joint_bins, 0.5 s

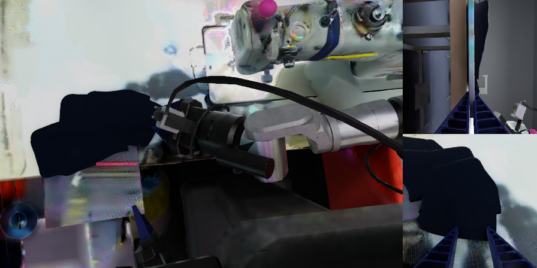R joints -48 -11 87 -92 -1 39 -42, 234 241 13, 29 76 -58, 93 -37 -2, 42. L joints 46 13 -29 -60 36 -86 10, 29 311 18, 92 38 -8, 8 1 100, 7. Camera 171 180 705, 2 -6 -100, -10 -99 5

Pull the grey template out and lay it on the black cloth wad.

128 128 128 128 128 127 128 106 147 130 132 116 123 132 125 0
